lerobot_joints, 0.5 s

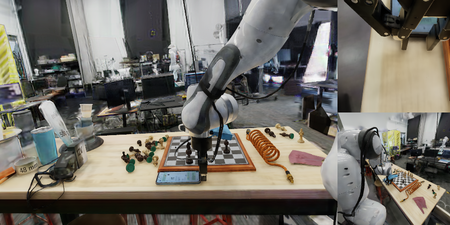R joints 12 -1 7 -147 1 147 -49, 424 155 12, 0 1 -100, 92 -39 0, 33. Camera -217 432 441, 94 -25 -24, -28 -95 -10
{"j1.pos": 12.5, "j2.pos": -1.0, "j3.pos": 7.4, "j4.pos": -146.6, "j5.pos": 1.3, "j6.pos": 146.9, "j7.pos": -48.8, "grip.pos": 37}

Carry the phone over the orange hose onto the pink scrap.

{"j1.pos": 14.4, "j2.pos": 2.8, "j3.pos": 9.2, "j4.pos": -141.8, "j5.pos": -0.4, "j6.pos": 145.5, "j7.pos": -42.8, "grip.pos": 38}
